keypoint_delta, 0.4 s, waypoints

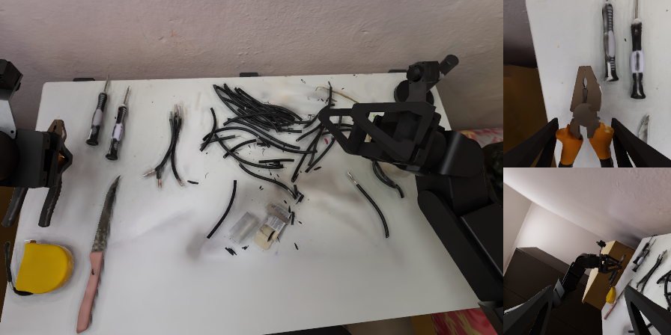R 140 296 184, -95 -26 20, -15 88 45, 73. L -255 406 158, 3 93 36, 100 -1 -7, 54. Camera 459, 9 93 35, 100 -10 0

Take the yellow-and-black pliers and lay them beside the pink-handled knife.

R502498501500496498499504501 L501527499458502497538501491
